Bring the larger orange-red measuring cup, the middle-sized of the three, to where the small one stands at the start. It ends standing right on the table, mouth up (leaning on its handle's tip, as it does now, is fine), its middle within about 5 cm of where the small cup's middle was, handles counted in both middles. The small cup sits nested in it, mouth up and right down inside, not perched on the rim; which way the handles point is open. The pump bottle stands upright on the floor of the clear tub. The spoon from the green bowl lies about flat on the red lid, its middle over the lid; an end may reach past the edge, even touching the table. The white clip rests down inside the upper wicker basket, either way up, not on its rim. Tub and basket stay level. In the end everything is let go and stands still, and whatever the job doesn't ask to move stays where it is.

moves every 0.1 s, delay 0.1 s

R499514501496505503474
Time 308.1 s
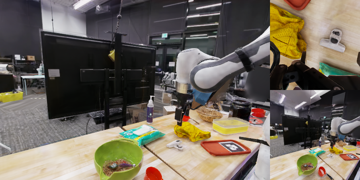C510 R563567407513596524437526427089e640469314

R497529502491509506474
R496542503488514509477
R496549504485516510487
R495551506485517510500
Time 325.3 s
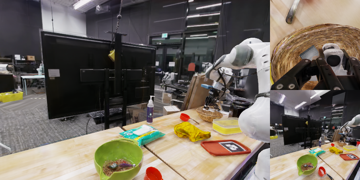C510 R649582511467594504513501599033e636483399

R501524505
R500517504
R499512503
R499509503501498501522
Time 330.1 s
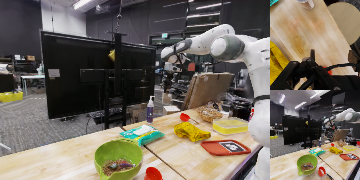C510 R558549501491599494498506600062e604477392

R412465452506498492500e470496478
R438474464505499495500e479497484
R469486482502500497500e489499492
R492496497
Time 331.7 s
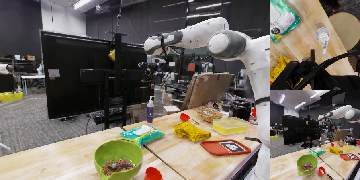C510 R531538487501600500497500600062e594476386

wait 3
R501513499
R501525499500502500500
R501537498
R500544499502503501500
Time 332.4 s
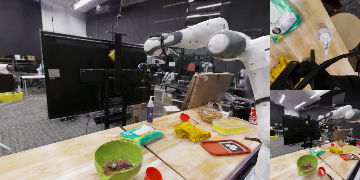C510 R531541486501600498497502600062e594477386

R500547500502504501500
R500546498502505501500
R500544498502505501500
R499543498503504501500
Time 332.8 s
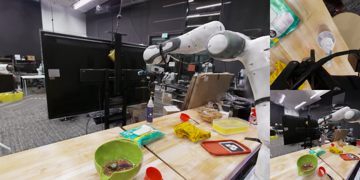C510 R531554486501600497498503600062e594477386

R499535498503503501500
R499527498503503501500
R499517498503503501500
R499510499503503501500
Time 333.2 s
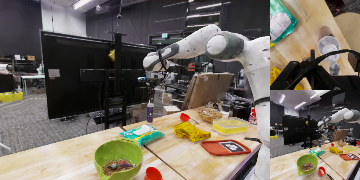C510 R531564486501600497498503600062e593478387

R499505499503503501500
R499503500503503501500
R499502500503503501460
R499502500503503501460
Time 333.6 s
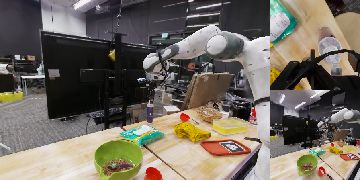C510 R531566486501600498498502600061e593478387

R499502499503503501460
R500501498502503501460
R501499497501502500460
R503500497501501500469
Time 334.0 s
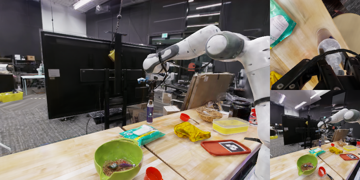C510 R530566486500600499500501600030e593477387

R503500499501500500471
R502500499500500500471
R502500500500500500471
hold
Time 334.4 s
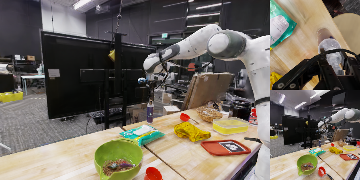C510 R530566486500600500501500600029e594476385

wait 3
R501480500
R501460500
R500440500
R498425499
R497439500
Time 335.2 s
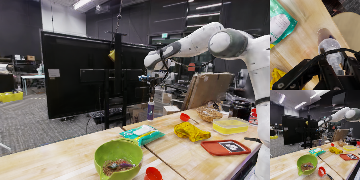C510 R531559486500600500502500600029e595475384

R497460500
R497482501
R496494501
R496496502
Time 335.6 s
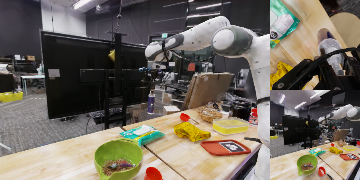C510 R532547485499600501502499600029e596474382

R496496502
R495495503
R495495503
R496496503
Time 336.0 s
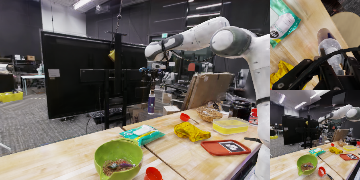C510 R532547485500600500502500600029e595474383

R497498502
hold
hold
hold
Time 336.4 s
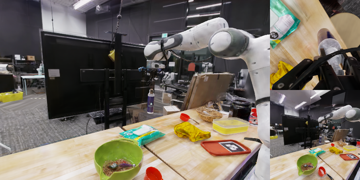C510 R530546486500600500501500600029e595475384

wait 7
R509499502500501500490e503498499
R531496508500506500490e511494497
R564491516500512500490e523489494
R602486521500520500490e536483488
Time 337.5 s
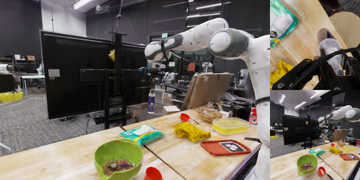C510 R534546488500600500504500600029e596475384

R638481519500527500490e547476479
R608485507500521500490e538479478
R621484495500525500490e539477468
R631485481500528500490e539476459
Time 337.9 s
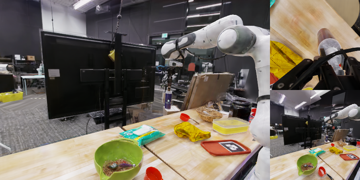C510 R570541497500600500526500597029e607471383

R599490478500523500490e529480464
R619490468500528500490e530480455
R628491454500531500490e526480447
R595495459500525500490e518485456
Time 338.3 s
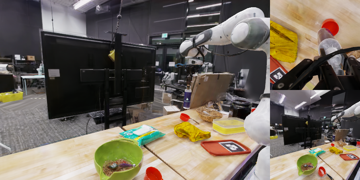C510 R607537494500600499549501587029e617466375

R603495448501528499490e514485449
R599496438501529499490e508487446
R601497429501531499490e504488443
R595498427502530499490e499490444
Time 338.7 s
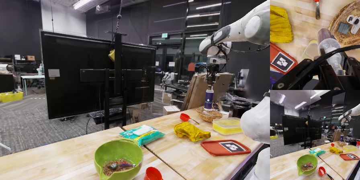C510 R641535481500600498570502571029e622463364

R575500434502526499490e495493451
R545502451502519499490e492495462
R518503472502512499490e492497475
R501503488502507499490
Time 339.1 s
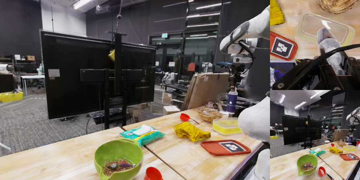C510 R666534463499600498585502553029e623461353

R495503497503505499490
R496503500503504499490
R498502501503504499490
R500502501503503499490
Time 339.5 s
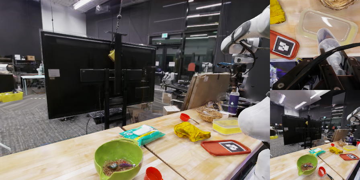C510 R665534461499600497586502551029e622461351

R500501500503503499490
hold
hold
hold
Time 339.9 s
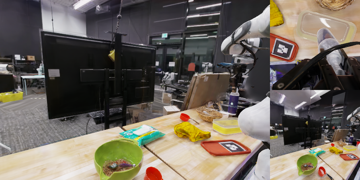C510 R665535461500600500587500549029e621461350

hold
hold
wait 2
R503515503
R506530505
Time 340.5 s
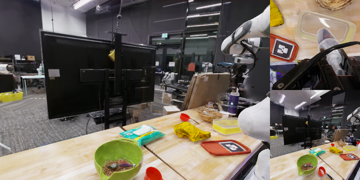C510 R665535461500600500587500549029e621460349

R507534504
R508542505
R509545506
R508539506
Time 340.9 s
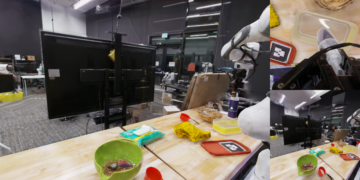C510 R667544462500600501588499548029e622461351

R506541504
R504543503
R503540502
R502532501
